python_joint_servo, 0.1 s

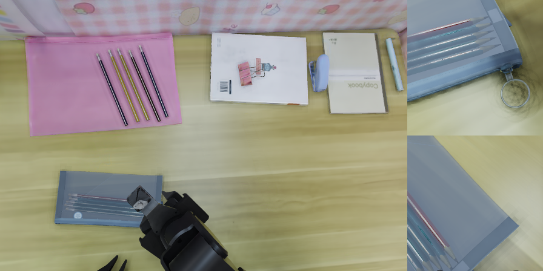R joints -17 11 42 -111 -18 -7 80, 372 6 96, 44 38 -81, 66 -75 0, 34. L joints -21 -5 -13 128 4 -15 -62, 264 87 70, 61 -34 -71, -48 -88 1, 15. Camera 403 -47 624, 17 -7 -98, -6 -100 6
right.servo_j([-0.293, 0.197, 0.735, -1.938, -0.318, -0.118, 1.391])
right.gripper.move(0.034)
left.servo_j([-0.375, -0.082, -0.219, 2.228, 0.075, -0.255, -1.078])
left.gripper.move(0.015)

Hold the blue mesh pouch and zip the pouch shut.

finish()
